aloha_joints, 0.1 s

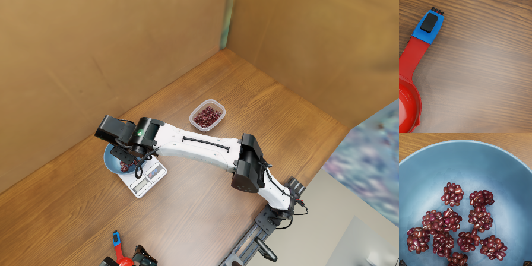R joints 32 129 126 -54 7 11, 502 31 180, 53 18 -83, 32 -95 0, 52. L joints -4 38 25 -36 4 -18, 223 221 119, 64 -12 -76, 13 -96 26, 89. Camera 152 25 766, 33 -33 -88, -68 -73 1
[-0.067, 0.669, 0.443, -0.633, 0.076, -0.323, 1.00, 0.552, 2.260, 2.204, -0.948, 0.119, 0.198, 0.58]

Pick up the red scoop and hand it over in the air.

[-0.027, 0.916, 0.628, -0.820, -0.021, -0.287, 1.00, 0.553, 2.262, 2.204, -0.948, 0.119, 0.200, 0.57]
